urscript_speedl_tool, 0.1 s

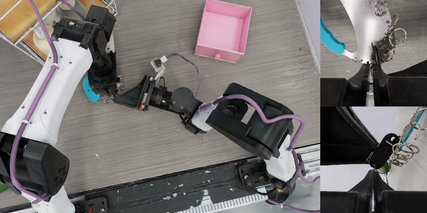R -114 646 133, -96 -2 29, 0 100 9, 2. L -139 647 160, 3 100 -5, 99 -2 11, 3. Camera 745, 1 99 17, 100 -1 0

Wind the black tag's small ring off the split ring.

speedl(in_tool([0.000, 0.000, 0.000, 0.01, 0.05, 0.02]), a=5) # right
rq_move(255) # right
speedl(in_tool([-0.004, -0.001, 0.001, 0.00, 0.00, 0.00]), a=5) # left
rq_move(255) # left
